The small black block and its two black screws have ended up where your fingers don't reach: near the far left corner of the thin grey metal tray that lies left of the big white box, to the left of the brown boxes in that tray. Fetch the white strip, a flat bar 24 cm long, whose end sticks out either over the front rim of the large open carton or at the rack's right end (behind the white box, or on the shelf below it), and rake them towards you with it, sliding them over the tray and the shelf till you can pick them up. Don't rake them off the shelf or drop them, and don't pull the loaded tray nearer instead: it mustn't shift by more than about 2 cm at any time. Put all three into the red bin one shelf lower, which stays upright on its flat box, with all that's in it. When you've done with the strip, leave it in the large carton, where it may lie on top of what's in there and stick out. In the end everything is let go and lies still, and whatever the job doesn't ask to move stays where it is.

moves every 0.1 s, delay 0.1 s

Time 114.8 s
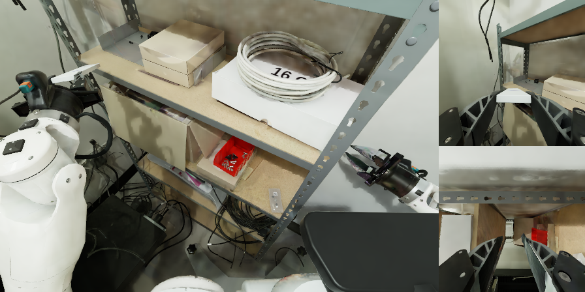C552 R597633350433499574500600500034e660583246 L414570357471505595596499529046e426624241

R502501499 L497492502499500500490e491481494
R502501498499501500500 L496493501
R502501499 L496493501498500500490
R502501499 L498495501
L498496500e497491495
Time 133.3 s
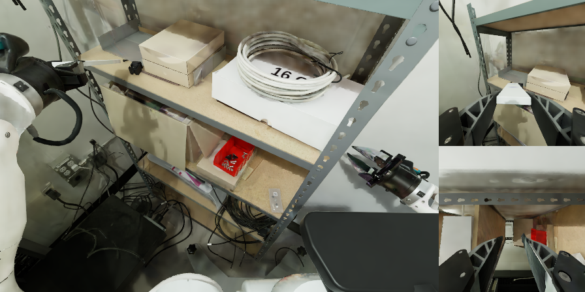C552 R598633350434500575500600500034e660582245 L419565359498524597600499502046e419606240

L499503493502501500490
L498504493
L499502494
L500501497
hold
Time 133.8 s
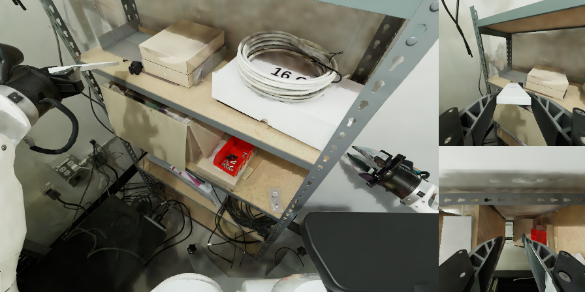C552 R598633350434500575500600500034e660582245 L418566356499522597600499502046e420609238

hold
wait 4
L500506496501500501490
L500511493502499501490
L500521489504499500490
L500529486505500500490
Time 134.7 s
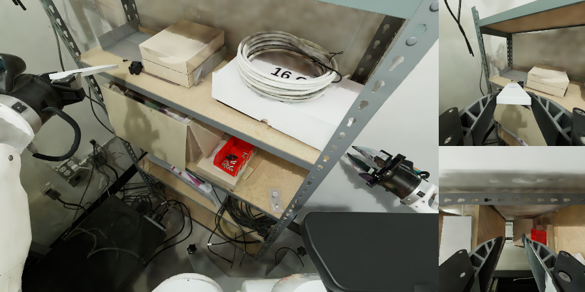C552 R598633350434500575500600500034e660582245 L417570353497519598600501503046e423614234

L500523490
L501523491502500499490
L502528490505500500490
L501536488504501500490
L502536491504502500490
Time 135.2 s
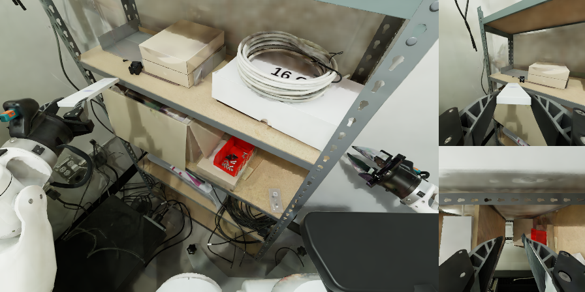C552 R598633350434500575500600500034e660582245 L417585347498511599600501502046e432626223

L501536493505502499490
L502538494504502499490
L504538498504503499490
L507538502505505499490
L506533503504504499490
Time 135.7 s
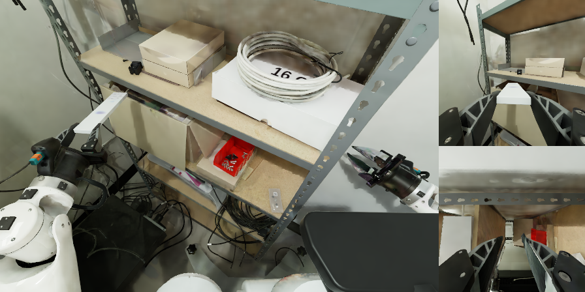C552 R598633350434500575500600500034e660582245 L419602345503501600600501497046e441632213

L510529510503506498490
L516526517504509498490
L513522517503508499490
L515516521502508499490
L519511526502509499490e489505523
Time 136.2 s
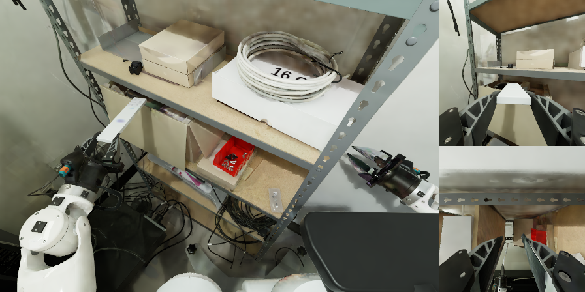C552 R598633350434500575500600500034e660582245 L425613352515495599599500485046e442634216

L521511528502510500490e488504526
L520508529502509499490
L520507530501509499490
L521506529501509500490
L520506530501508500490
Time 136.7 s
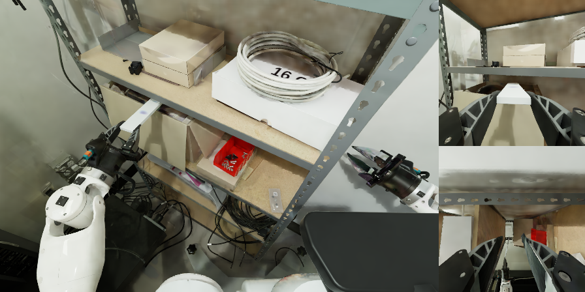C552 R598633350434500575500600500034e660582245 L436618367531492595595500469046e435634229

L520506530500508499490
L520506530500508500490
L520509529499507501490
L519512529498506500490
L517512526498505500490
